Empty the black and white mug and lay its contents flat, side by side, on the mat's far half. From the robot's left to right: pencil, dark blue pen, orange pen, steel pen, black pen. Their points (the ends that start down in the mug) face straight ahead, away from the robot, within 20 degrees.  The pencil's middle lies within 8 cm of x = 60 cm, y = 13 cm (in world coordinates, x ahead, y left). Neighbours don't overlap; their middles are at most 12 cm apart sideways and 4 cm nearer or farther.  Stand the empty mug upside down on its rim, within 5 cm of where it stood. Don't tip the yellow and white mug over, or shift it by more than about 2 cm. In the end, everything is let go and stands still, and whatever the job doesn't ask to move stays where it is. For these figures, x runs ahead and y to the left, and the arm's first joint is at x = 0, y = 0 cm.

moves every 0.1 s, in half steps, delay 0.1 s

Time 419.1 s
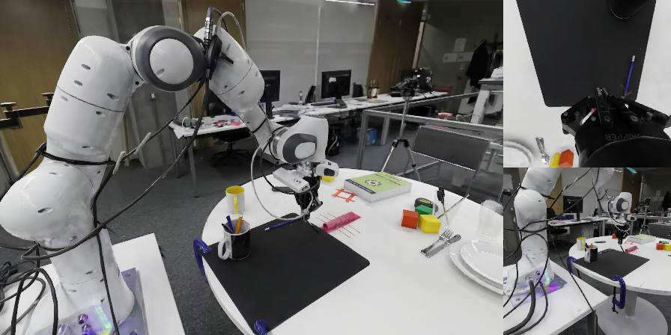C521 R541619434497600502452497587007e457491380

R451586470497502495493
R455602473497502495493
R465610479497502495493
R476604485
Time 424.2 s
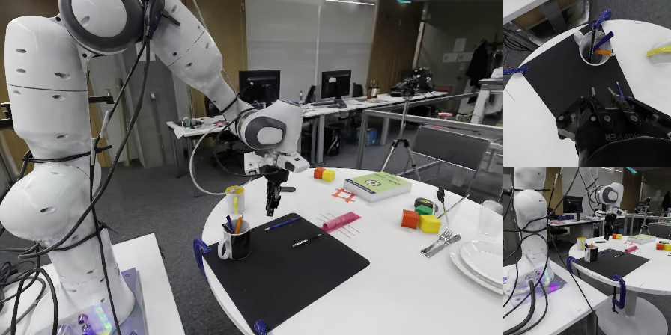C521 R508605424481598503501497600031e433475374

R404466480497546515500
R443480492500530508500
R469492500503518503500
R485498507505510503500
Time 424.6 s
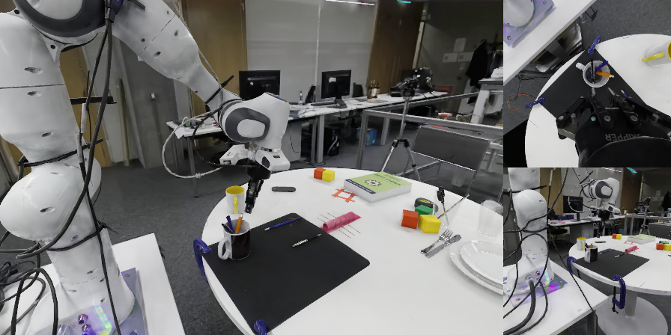C521 R494600420475597504522501598031e422471371

R492502510505508503500
R494502511504506501500
R496500511504506501500
R498500509
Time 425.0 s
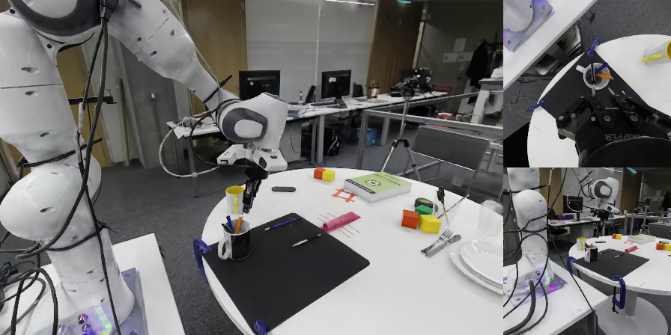C521 R493600420475597506525501597030e420470370

R501500506
hold
hold
hold
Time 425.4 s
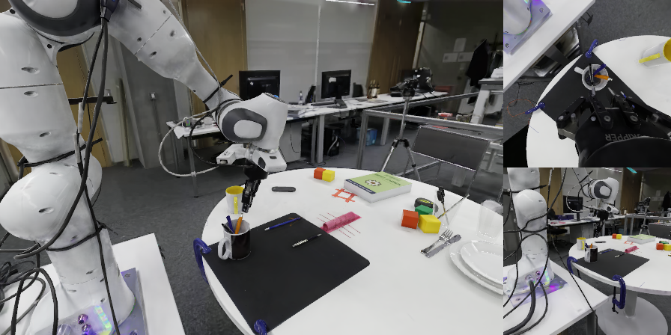C521 R492600421474596507526500597030e420470370

hold
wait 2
R488504501499490494500
R473506500496482491500
R434514498488460482500
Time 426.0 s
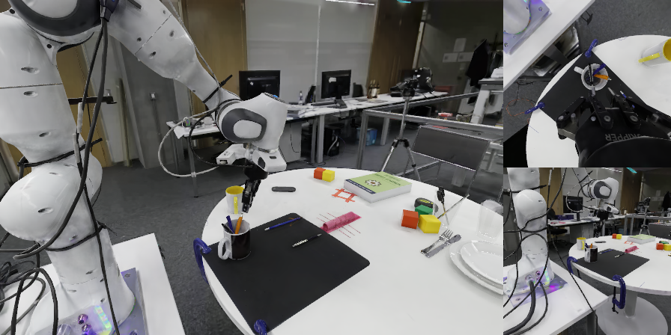C521 R492600421475597507526500597030e420470370

R405518494480438476500
R390526491476428472500
R389532489476426472500
R427544483481442477500
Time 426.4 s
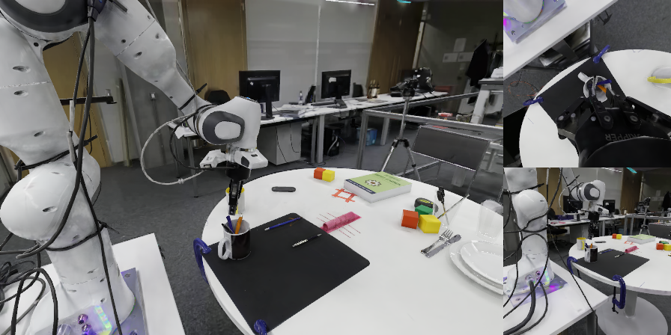C521 R479604423484598494500506600030e412469371

R463552481486458484500
R496552482492476491500
R514550489495488495500
R516538497496492499500
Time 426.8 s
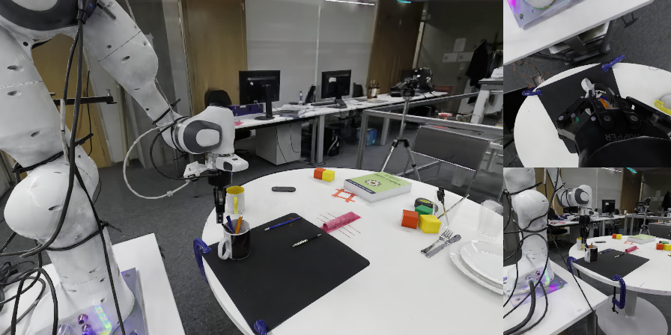C521 R471611420494599485482513597030e407469371

R516530501
R515520503
R515512503
R515508505
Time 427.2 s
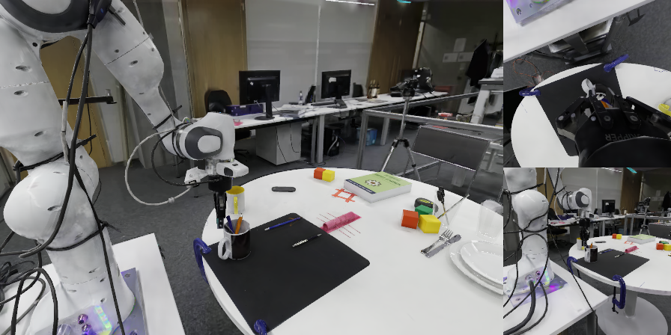C521 R471614419494599485480514597030e410469372

R515506505
R515504505498498500470
R511504506500500500470
R507502505500500500474
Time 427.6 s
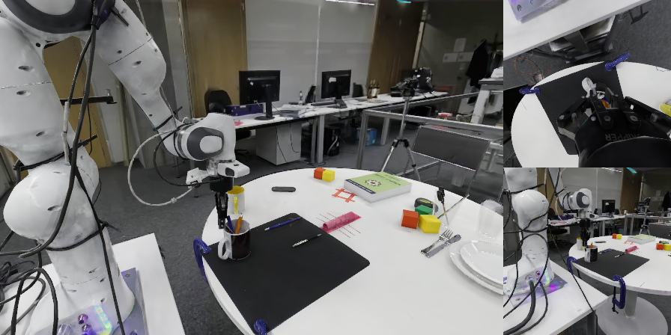C521 R472615419495599484479515597021e411469372

R502502502500500500484
R498502500500500500488
R498500500500500500488
R496492501500500500488
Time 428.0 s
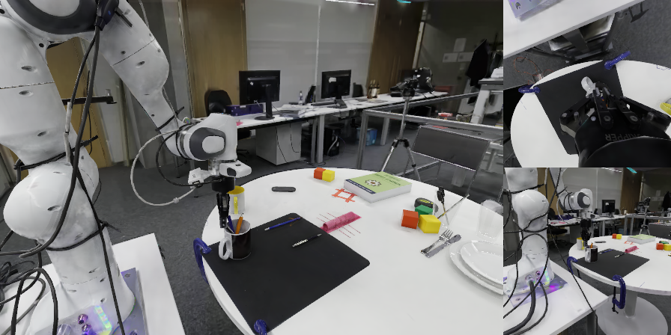C521 R473615420495599484479515597013e413470373

R496484501
R490456500
R482426500
R465386499
R449356499
R438344497
R431346494
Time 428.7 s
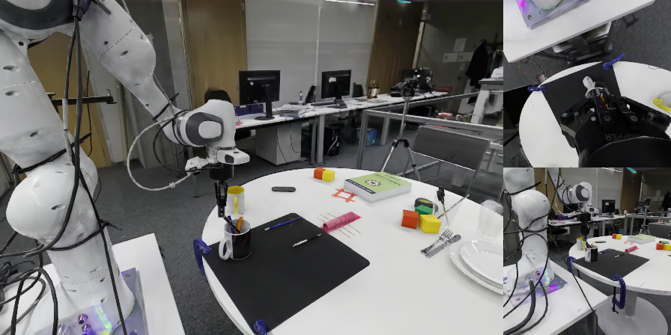C521 R472606421495598483481516597013e405469369

R437376493
R445406493505496503490
R458444493505496505490
R466472495504496507490
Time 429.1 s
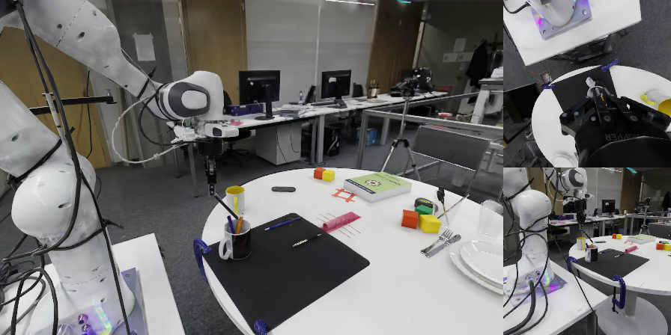C521 R467587421498598482481517597013e387470360

R471488496504496509490
R473494498504498509490
R473494500504498509490
R473494500504496507490
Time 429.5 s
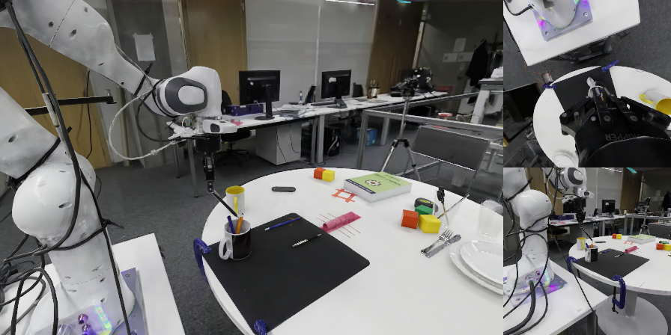C521 R466584420498598482481517597013e384471359

R478494501503496505490
R485494499
R491494498
R495498497
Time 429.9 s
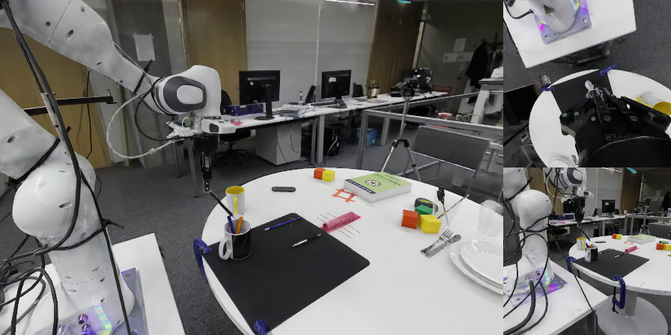C521 R463583420494598484479515597013e383471358

R497502497
R499504496
R500504498
hold
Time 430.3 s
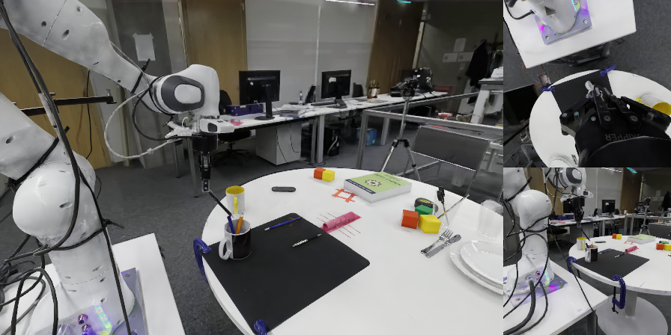C521 R462583420495599484479515597013e382471357

hold
R503500503
R503500503
R503500503
R503500503
R503500503
R503500503
R503500503
R503500503
R503500503
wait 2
R519500502
R535500503502498500490
R580502503504494501490
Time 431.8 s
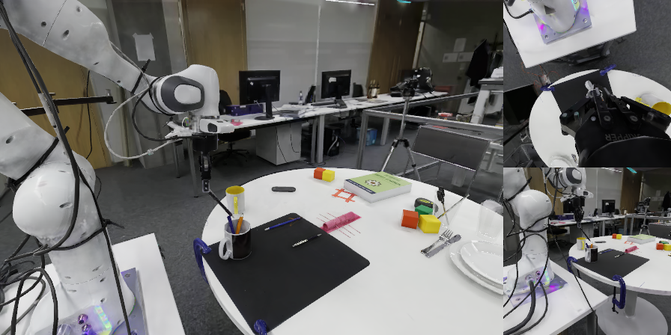C521 R463583420495599484479514597013e383471358

R624502504504490501490
R664512502504486501490
R687526503505484503490
R695548506503482503490
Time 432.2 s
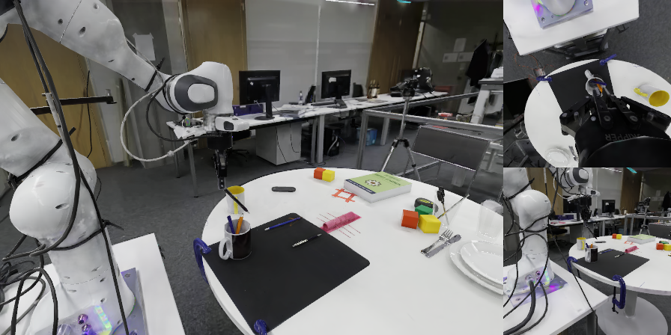C521 R474582421498599489476510596013e388470360

R696566508503482503490
R692580510503482503490
R691588513503482503490
R691590513505480503490
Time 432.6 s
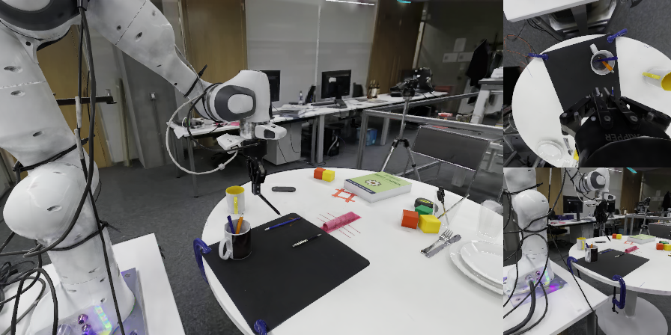C521 R504589423499600494468505594013e414470369

R693590512504480501490
R692590510504480501490
R692592508504482499490
R667592507502484500490
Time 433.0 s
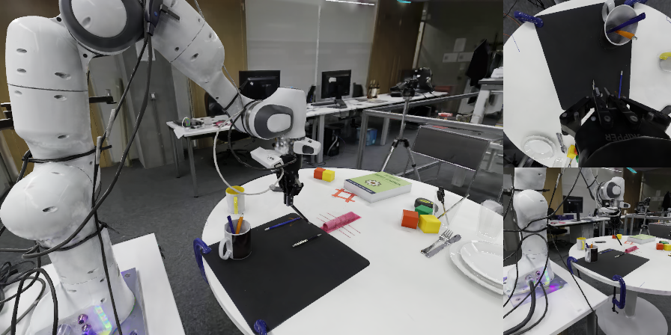C521 R529600425499600499460501592012e437477375

R644592504502486500490
R591586497500488500490
R551578491498492498490
R510564479498494498490
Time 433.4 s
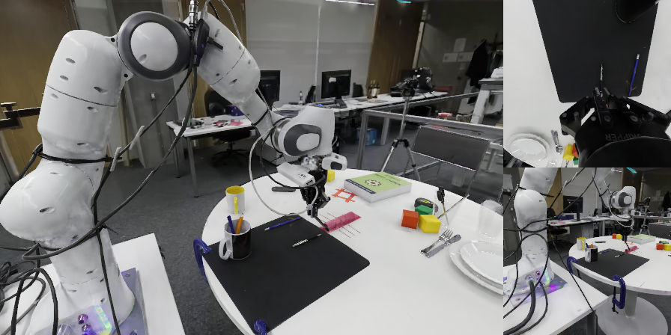C521 R546611426499600501455498590012e453487378

R484552471496494499490
R465550462496496499490
R454552455496496499490
R449568452
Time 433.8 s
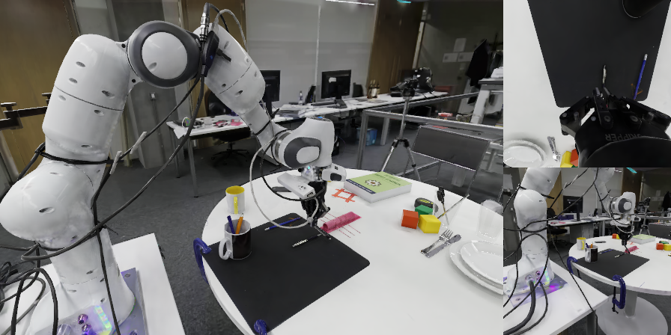C521 R546619425499600502454498589013e457490379

R448582450
R457590454
R467596458494496501490
R478588466494498501490
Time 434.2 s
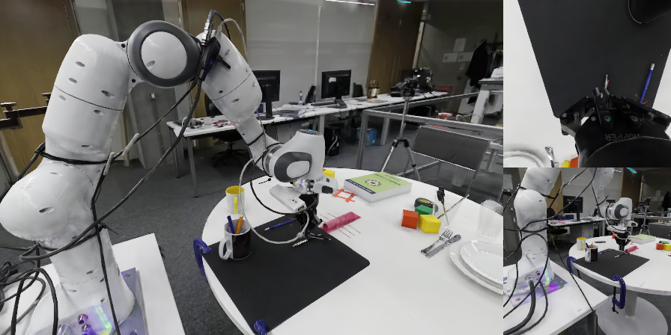C521 R539629422500600502454498589013e457491379

R486578472
R493558477
R496540480
R498526482
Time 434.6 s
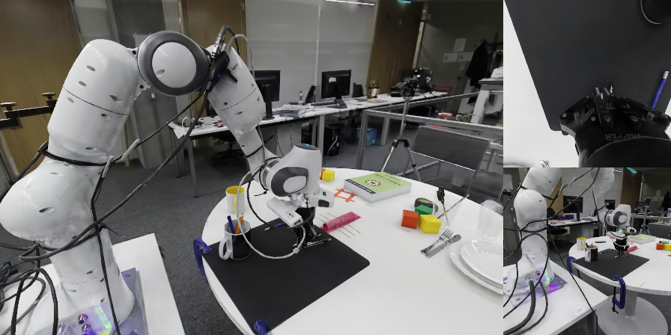C521 R537637420500600502454498589013e460494380

R501520484
R501516484496498499514
R501516484496498499512
R499514486496500501512
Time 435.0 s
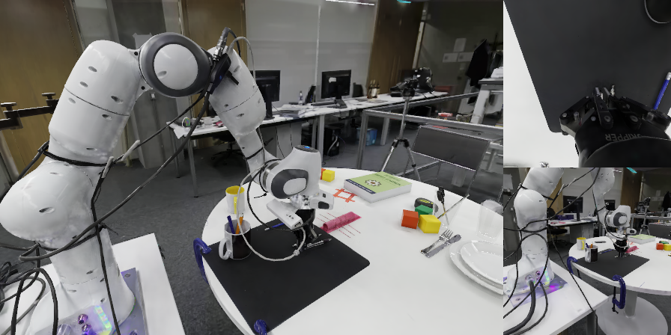C521 R537639420500600502453498588012e461494380

R499510494
hold
R501496504
R503494505
